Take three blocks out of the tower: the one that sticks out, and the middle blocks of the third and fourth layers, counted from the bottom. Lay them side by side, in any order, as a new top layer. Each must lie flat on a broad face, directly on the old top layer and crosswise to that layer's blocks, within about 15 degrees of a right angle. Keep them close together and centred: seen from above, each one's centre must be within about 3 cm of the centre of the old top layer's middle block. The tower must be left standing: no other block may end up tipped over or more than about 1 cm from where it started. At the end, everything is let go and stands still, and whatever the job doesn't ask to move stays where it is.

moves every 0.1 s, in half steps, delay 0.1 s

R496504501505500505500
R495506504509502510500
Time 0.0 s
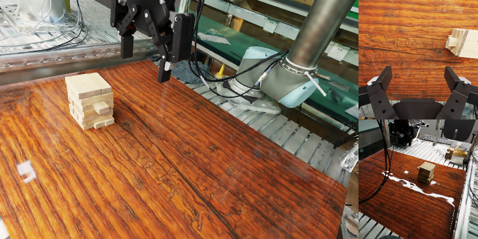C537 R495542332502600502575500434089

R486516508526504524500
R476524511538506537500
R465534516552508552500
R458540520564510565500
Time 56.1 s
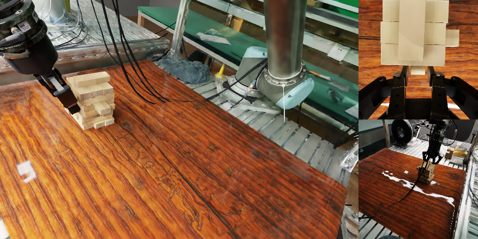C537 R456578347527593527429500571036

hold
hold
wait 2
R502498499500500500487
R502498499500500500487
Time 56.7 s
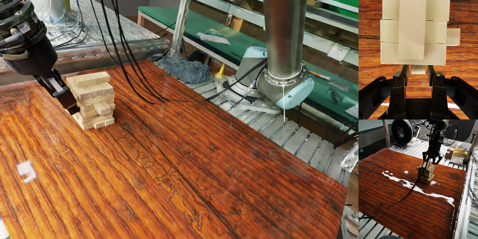C537 R456578347526593527429500571036

R502498499500500500487
hold
R500498500498500501493
R500496500
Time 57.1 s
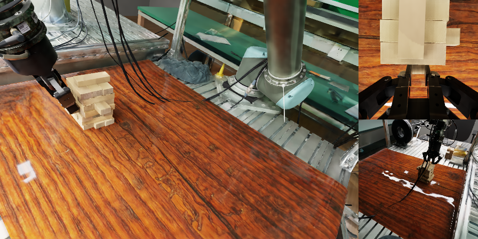C537 R456578347526593527429500571024

R500494500493500506500
R498492501490500509500
R495492497489500512500
R491494496489500512500
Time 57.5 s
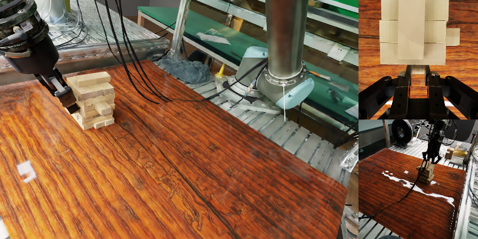C537 R456578347525594525429500571024

R488496493492500509500
R485498492495500505500
R487500491501500502500
R488502493503500497500
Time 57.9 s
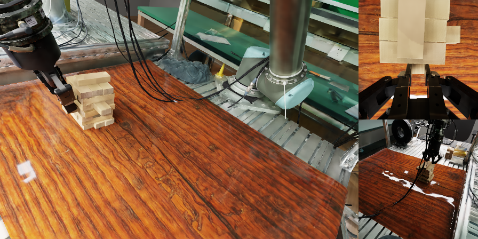C537 R455577346521595521429500571024

R490506494507500494500
R495510495508500491500
R496508499507500494500
R498506499505500495500
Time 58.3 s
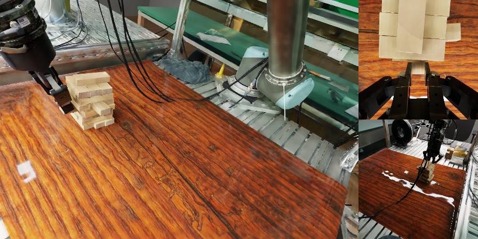C537 R454577345523595523429500571024

R498506501
R498504501
R498504501
hold
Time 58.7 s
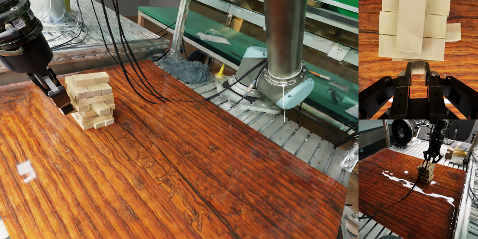C537 R454578345525594524429500571024

hold
R500502500500500500512
R500500500501500502512
R500500500501500502512
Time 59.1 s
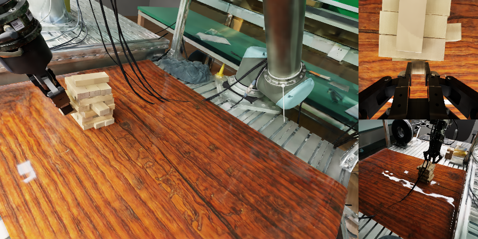C537 R454578345525594524429500571024

R500500500501500502512
R502498501500500500507
R502494501
R505490503
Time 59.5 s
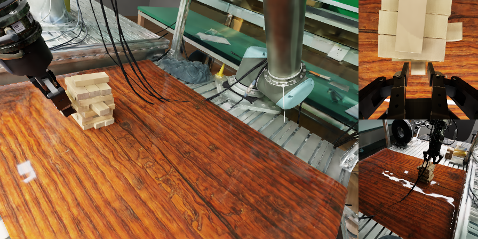C537 R454578345525594525429500571036

R506490507501500498500
R511490509
R514492513503500497500
R513492515
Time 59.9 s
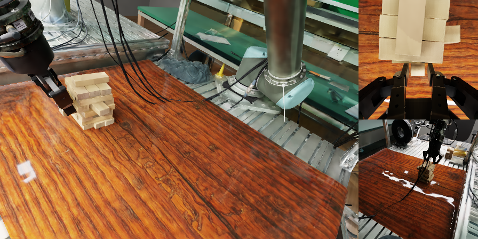C537 R454578345525593525429500571036

R515494515503502497500
R512496513
R510498512
R507498509
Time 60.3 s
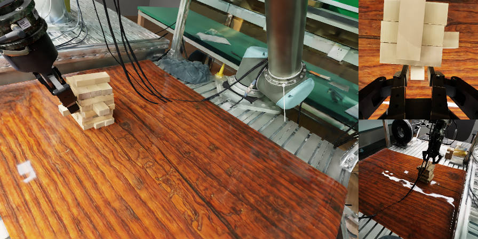C537 R456577347526593526430500571036

R504498507
R501502502
R498504501
R495506497
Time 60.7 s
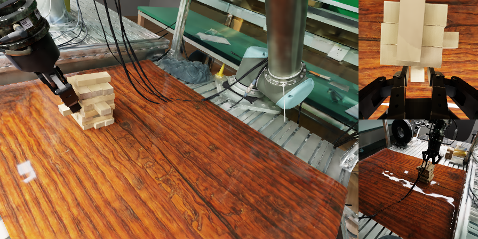C537 R457577347526593526430500571036

R493510496
R493510496
R495508497
R498506499
R498504499
R498504499
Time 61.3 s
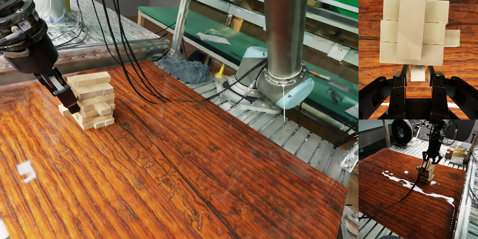C537 R456578347526593526430500571036

R498504499
R498504499
hold
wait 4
R500498500500500500487
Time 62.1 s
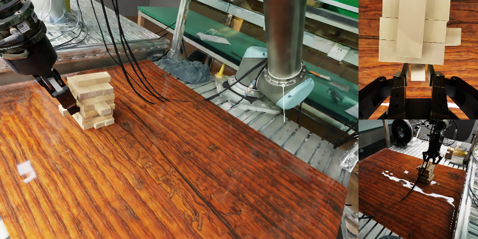C537 R456578347527593526430500571036

R500498500500500500487
R502498499500500500487
R502500501
R502498501500500500493
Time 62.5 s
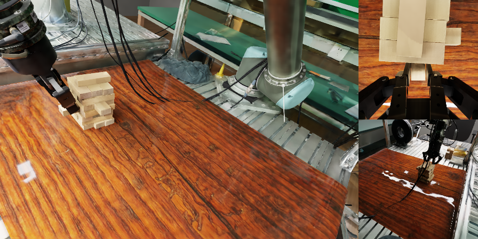C537 R456578347527593526430500571027

hold
R502494501497500503500
R500492500495500505500
R498490499491500511500
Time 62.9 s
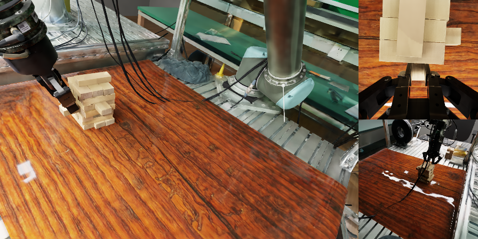C537 R456578347526593526430500571024

R495490497485500515500
R492492494487500514500
R489494491489498512500
R488496489493498506500
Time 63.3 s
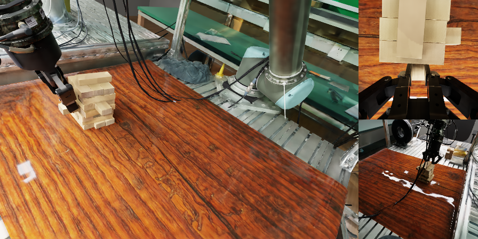C537 R456577347522595522430500571024

R486498487
R488500489501500498500
R489502491505500495500
R492506494508500491500
